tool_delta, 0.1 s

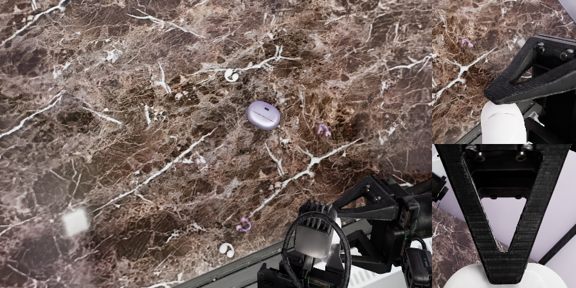R 149 523 -17, -98 -12 -17, -6 -64 77, 68. L 130 499 -38, 47 66 59, 88 -40 -26, 22. Camera 753, 0 98 19, 100 0 0

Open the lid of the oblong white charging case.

R505503499499503500496 L504509493467501500495
